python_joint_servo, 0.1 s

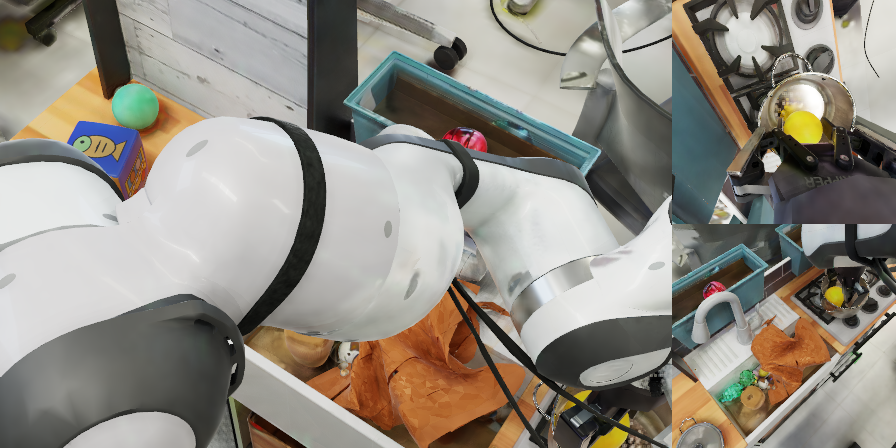R joints -23 75 -12 -58 16 131 -109, 651 -375 62, 0 0 -100, -96 29 0, 70. Camera 179 -400 941, 47 35 -81, 60 -80 0
arm.servo_j([-0.399, 1.305, -0.209, -1.005, 0.272, 2.294, -1.910])
arm.gripper.move(0.070)

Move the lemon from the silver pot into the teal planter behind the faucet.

arm.gripper.move(0.030)
